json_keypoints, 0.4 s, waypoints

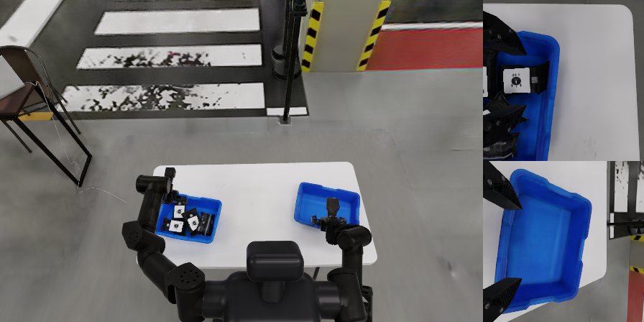R 432 -319 136, 59 -18 -79, -12 -98 13, 104. L 531 434 96, 23 -4 -97, -6 -100 3, 82. Camera -151 48 1451, 57 3 -82, 2 -100 -3
{"right": {"points": [361.7, -297.8, 230.4, 439.9, -258.3, 127.6, 424.6, -380.3, 143.7]}, "left": {"points": [503.4, 438.9, 212.9, 527.6, 382.9, 97.6, 534.0, 485.0, 94.8]}}

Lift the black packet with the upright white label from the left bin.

{"right": {"points": [341.4, -242.4, 227.1, 421.6, -191.0, 131.2, 430.0, -312.8, 153.3]}, "left": {"points": [509.8, 438.9, 165.2, 534.2, 383.2, 49.9, 540.6, 484.9, 47.1]}}
